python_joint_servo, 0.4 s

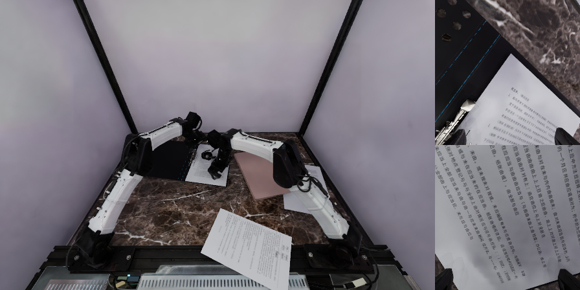R joints 49 148 135 -65 -1 -12, 372 0 36, 12 17 -98, 86 -52 1, 94. L joints -28 149 138 -47 0 -61, 554 114 57, 44 -24 -87, 45 -78 44, 75. Camera -165 3 675, 76 0 -65, 0 -100 -1
right.servo_j([0.862, 2.579, 2.355, -1.134, -0.020, -0.214])
right.gripper.move(0.094)
left.servo_j([-0.482, 2.604, 2.414, -0.825, 0.008, -1.057])
left.gripper.move(0.075)

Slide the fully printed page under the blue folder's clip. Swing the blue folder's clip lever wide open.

right.servo_j([0.868, 2.593, 2.269, -1.063, -0.036, -0.231])
right.gripper.move(0.095)
left.servo_j([-0.461, 2.570, 2.424, -0.923, 0.050, -1.430])
left.gripper.move(0.084)
